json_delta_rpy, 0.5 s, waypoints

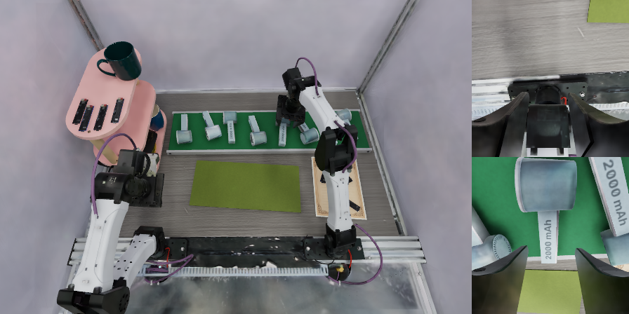R 479 -178 107, 29 2 -96, -12 -99 -6, 56. L 116 296 185, 34 -3 -94, -5 -100 1, 46. Camera -166 16 966, 49 2 -87, 0 -100 -2

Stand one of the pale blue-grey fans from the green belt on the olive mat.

{"right": {"position": {"x": 5.9, "y": 3.1, "z": 4.8}, "rotation": {"roll": -0.2, "pitch": -3.0, "yaw": -0.7}}, "left": {"position": {"x": 0.3, "y": 1.6, "z": 0.3}, "rotation": {"roll": 0.4, "pitch": -0.1, "yaw": 0.1}}}
